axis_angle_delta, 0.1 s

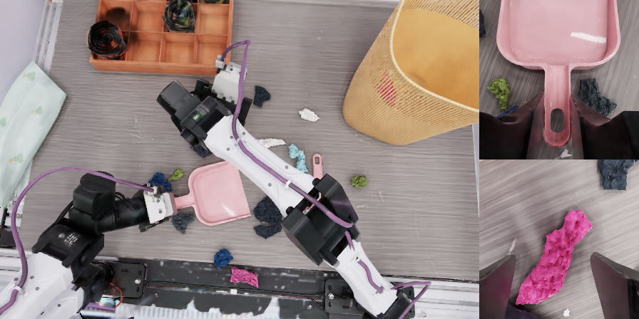R 402 57 29, 60 -21 -77, -34 -94 0, 77. L 178 145 47, 28 -79 -54, -94 -34 0, 25. Camera 161 -1 751, 18 1 -98, 7 -100 0

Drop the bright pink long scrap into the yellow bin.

right position: 0.3 -0.4 -1.5; rotation: -0.76 0.65 0.02 0.9; gripper: 7.6
left position: 0.0 0.0 0.0; rotation: -0.02 -0.54 0.84 0.1; gripper: 0.0
